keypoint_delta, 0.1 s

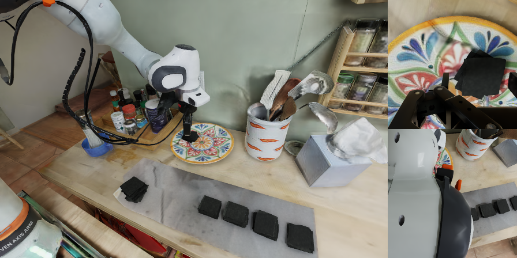R -60 479 644, -8 100 4, 4 -4 100, 76. Camera 524, -4 58 81, 100 7 0

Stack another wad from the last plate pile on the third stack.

R507514509497502505500498505
